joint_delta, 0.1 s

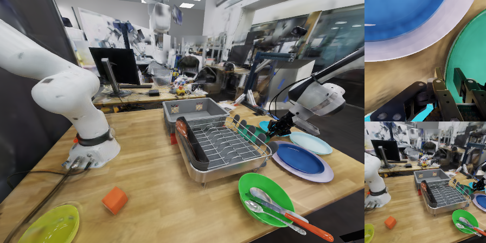R joints -20 52 4 -99 44 149 -27, 642 -126 23, 21 36 -91, 46 78 42, 21. Camera 272 552 469, 80 -25 -55, -28 -96 2

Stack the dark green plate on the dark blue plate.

R501500499500500500500497
